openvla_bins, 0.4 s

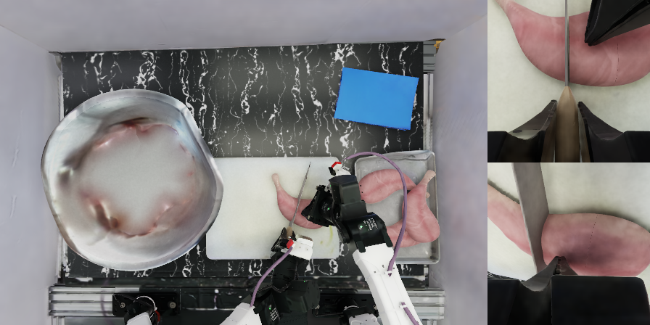R 180 138 797, -30 -11 95, 90 29 32, 0. L 130 205 810, 26 -79 55, 95 31 -1, 20. Camera 852, -1 2 -100

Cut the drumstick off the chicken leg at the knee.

128 128 128 128 128 128 0 119 127 124 130 130 130 0
